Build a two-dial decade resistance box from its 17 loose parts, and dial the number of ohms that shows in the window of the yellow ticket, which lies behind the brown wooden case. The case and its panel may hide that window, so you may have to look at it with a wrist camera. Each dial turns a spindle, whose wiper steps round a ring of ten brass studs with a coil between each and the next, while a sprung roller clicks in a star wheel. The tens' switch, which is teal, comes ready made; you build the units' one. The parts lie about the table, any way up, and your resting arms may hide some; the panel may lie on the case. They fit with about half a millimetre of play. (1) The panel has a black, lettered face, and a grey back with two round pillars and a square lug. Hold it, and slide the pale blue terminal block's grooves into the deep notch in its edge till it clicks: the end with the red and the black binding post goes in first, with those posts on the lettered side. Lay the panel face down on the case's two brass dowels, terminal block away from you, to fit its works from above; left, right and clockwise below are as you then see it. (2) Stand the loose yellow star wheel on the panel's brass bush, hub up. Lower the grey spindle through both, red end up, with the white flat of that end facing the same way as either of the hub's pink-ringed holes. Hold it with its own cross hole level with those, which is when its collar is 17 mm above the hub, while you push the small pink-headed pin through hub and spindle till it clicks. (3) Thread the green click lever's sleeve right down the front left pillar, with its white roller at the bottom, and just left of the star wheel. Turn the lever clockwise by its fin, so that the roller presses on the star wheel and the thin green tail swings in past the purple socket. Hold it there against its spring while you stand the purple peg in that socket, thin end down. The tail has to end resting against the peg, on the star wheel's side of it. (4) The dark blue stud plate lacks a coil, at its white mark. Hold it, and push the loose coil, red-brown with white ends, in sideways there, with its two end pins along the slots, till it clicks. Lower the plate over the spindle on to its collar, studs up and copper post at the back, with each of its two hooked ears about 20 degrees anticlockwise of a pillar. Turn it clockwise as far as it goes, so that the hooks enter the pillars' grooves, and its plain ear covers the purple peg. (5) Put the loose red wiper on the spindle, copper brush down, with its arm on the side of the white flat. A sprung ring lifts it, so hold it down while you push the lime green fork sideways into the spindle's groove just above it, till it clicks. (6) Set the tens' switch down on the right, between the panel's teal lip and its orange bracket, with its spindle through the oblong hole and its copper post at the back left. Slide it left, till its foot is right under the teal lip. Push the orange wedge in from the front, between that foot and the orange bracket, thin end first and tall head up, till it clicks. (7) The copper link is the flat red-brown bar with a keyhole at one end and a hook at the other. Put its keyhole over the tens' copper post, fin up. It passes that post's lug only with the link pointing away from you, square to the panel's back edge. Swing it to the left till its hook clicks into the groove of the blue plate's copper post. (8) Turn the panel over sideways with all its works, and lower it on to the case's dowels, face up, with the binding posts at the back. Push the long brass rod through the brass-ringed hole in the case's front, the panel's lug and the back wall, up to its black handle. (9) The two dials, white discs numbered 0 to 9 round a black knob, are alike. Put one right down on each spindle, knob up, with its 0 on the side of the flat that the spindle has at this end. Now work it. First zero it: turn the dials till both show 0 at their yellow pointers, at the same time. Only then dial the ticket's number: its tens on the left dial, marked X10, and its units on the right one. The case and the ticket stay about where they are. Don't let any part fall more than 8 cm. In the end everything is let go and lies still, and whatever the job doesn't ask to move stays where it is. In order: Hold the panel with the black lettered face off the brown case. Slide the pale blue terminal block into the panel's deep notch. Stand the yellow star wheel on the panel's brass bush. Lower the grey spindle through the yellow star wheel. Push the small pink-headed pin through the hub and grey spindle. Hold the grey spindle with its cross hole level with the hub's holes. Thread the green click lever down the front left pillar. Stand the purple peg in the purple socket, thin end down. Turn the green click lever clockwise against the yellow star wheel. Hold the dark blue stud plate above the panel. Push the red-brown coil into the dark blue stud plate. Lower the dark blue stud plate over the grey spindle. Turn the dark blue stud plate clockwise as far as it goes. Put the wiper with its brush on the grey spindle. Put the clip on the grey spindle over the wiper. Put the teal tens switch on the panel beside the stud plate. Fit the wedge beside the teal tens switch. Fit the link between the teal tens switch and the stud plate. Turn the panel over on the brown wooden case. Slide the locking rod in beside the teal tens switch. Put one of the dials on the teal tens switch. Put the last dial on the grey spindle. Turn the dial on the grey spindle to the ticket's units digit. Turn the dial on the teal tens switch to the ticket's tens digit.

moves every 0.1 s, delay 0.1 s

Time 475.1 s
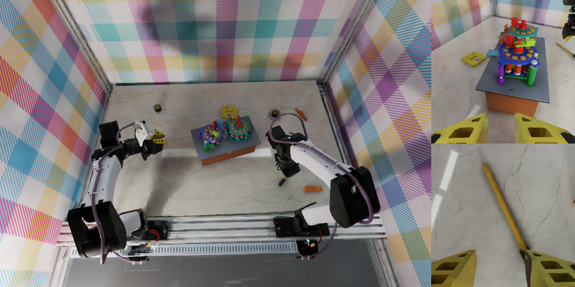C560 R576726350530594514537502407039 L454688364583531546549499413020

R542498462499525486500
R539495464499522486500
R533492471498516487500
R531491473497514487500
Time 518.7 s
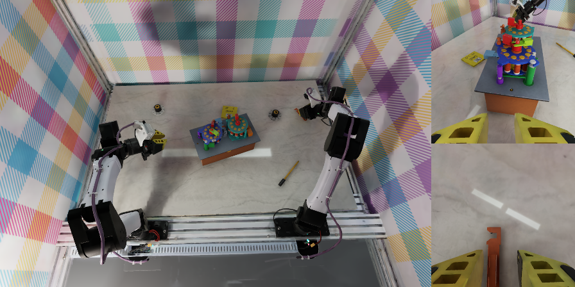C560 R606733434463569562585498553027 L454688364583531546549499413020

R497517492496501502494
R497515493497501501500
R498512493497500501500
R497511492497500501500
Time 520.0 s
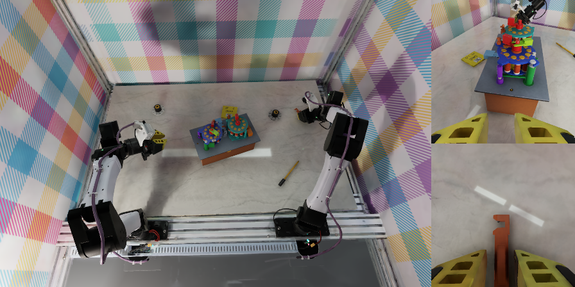C560 R605738431463571560585500553021 L454688364583531546549499413020

hold
hold
hold
hold
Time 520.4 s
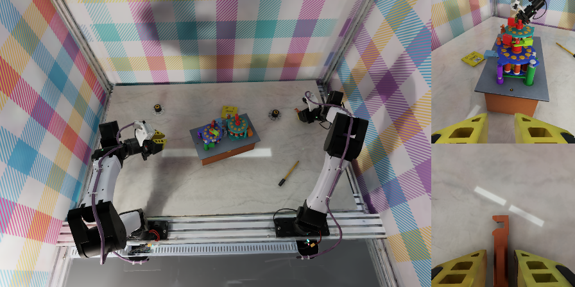C560 R605738431463571560585501552021 L454688364583531546549499413020

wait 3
R501499500500500500479
R501499500500500500479
R500499500500500500493
hold
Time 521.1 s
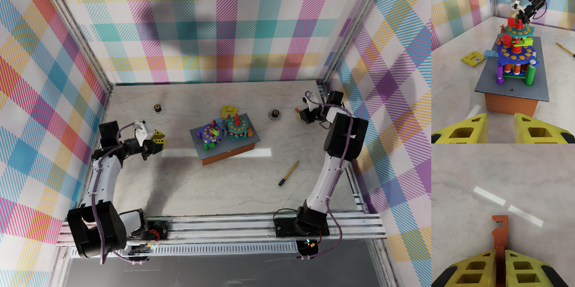C560 R605738432463571560585500552005 L454688364583531546549499413020

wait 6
R500496500
R500493500
R498486500
R495479501
R485469503499500499496
R477458507498500499496
R460447511498501498496
R448439515499501497496
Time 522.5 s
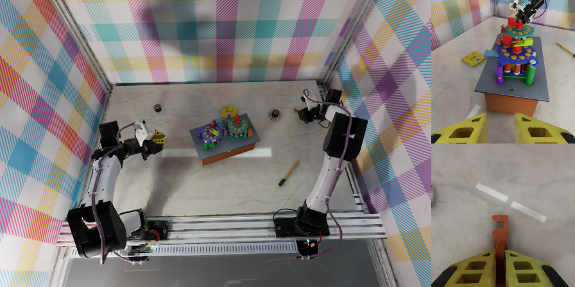C560 R602736431463573557586503552006 L454688364583531546549499413020

R443437511499503497496
R444439509498505497496
R447443503498506497496
R449445500498507497496
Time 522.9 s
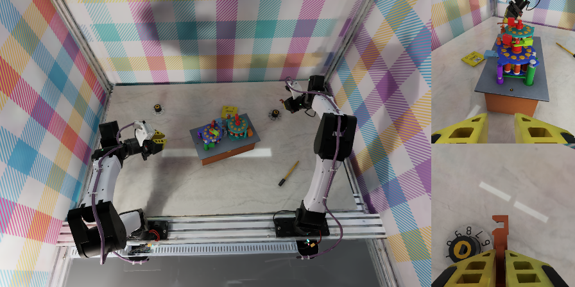C560 R582722435464576555585501553006 L454688364583531546549499413020

R456449495499507498496
R462452494500508498496
R467454494501508498496
R468455494502507498496
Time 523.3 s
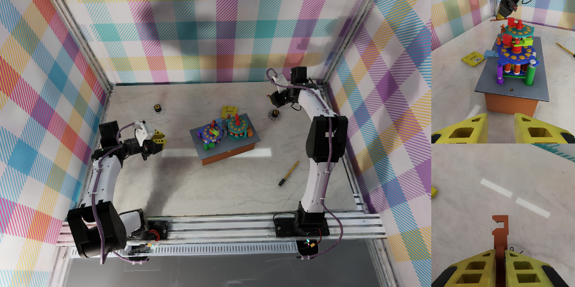C560 R565713434468579553586502550006 L454688364583531546549499413020

R466455493503507499496
R465454491504506499496
R466454489505506499496
R466454489506506499496
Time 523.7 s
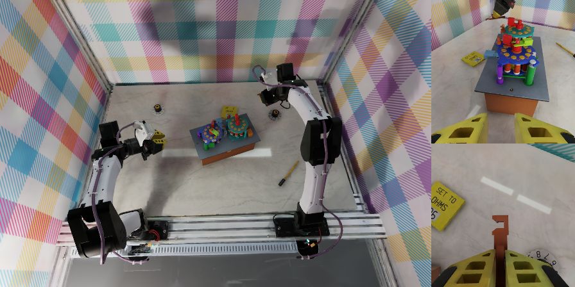C560 R552708431470580552588502548006 L454688364583531546549499413020

R467455488506507499496
R467456487506507500496
R467456486507507500496
R469457485507507501496
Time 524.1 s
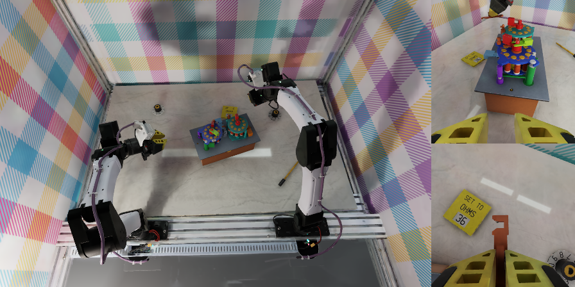C560 R540702426473580553589501545006 L454688364583531546549499413020

R469457484508507501496
R469458482508508502496
R470460482508508502496
R470462479508508502496
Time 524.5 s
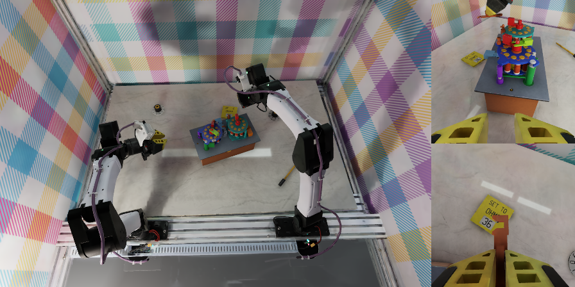C560 R527696420474579556590500543006 L454688364583531546549499413020

R472465478508508503496
R479468481507508502496
R484473482507508503496
R489479484506507502496
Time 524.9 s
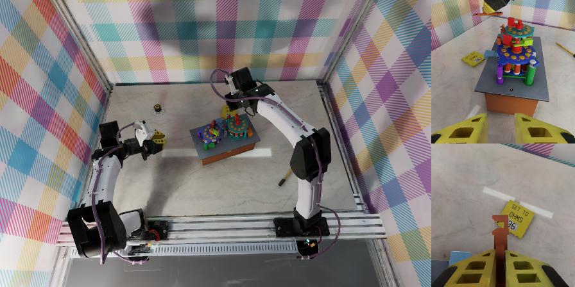C560 R516691413474576560592500540006 L454688364583531546549499413020

R491482486506507502496
R492485490507506502496
R494487494507505503496
R496487498508504503496
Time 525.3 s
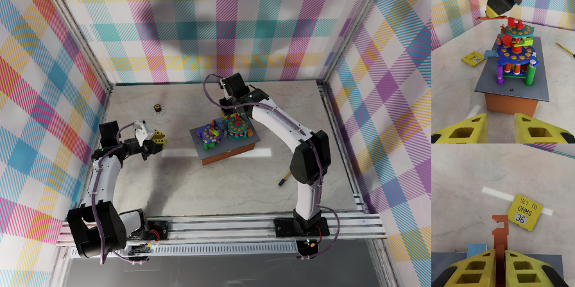C560 R512692407476577560593500537006 L454688364583531546549499413020

R497483502509504504496
R498481504510503504496
R498482504509503504496
R498485504508502503496
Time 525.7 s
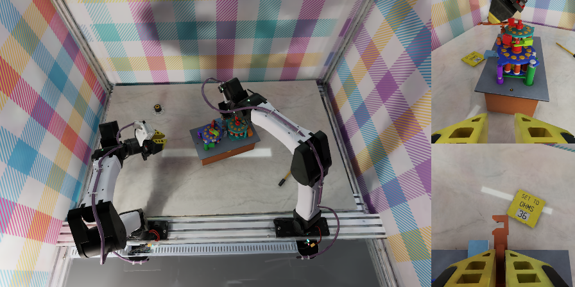C560 R511694406477576561594500535006 L454688364583531546549499413020

R498488504507502503496
R499488503507502502496
R499488502506502502496
R500488502505501501496
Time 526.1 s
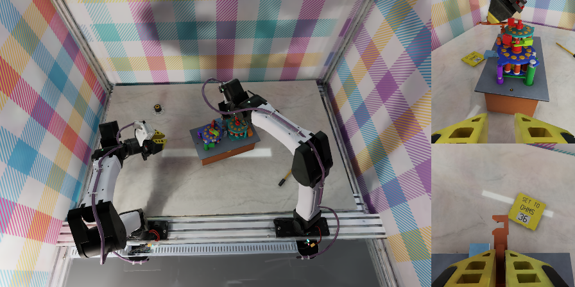C560 R511694406476574562594501535006 L454688364583531546549499413020

R500488502505501501496
R500488502505501501496
R500488502505501501496
R500488502505501501496
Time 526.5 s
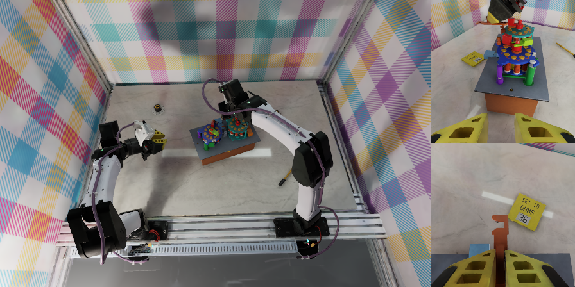C560 R511694406476574563594501534006 L454688364583531546549499413020

R500489502504501501496
R500489502504501501496
R499490502503500501495
R499494501
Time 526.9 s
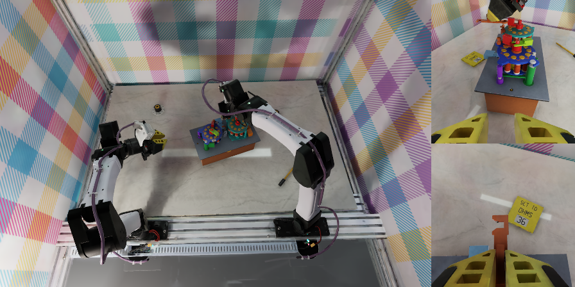C560 R511692406477572565594500534006 L454688364583531546549499413020

R499497501
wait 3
R499502500
R498505501501500501496
R498507501
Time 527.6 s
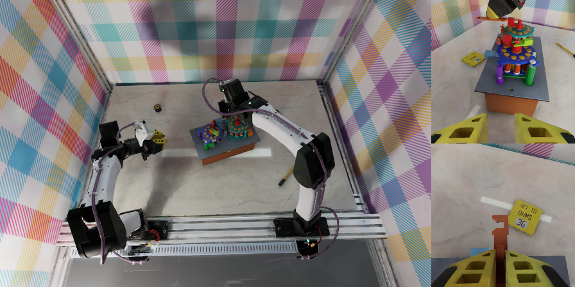C560 R511691407476571566594500533006 L454688364583531546549499413020

R499509500
R500509499
R500507500
R500506500
